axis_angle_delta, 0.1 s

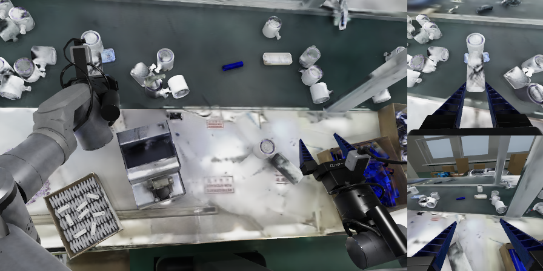R 337 -214 142, 95 15 -29, 16 -99 -1, 103. L 539 383 66, 71 11 -70, 16 -99 0, 45. Camera 144 212 824, 28 -16 -95, -5 -99 15

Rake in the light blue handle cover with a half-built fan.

left position: 0.9 -0.2 0.1; rotation: 0.04 -0.01 1.00 1.0; gripper: 0.0
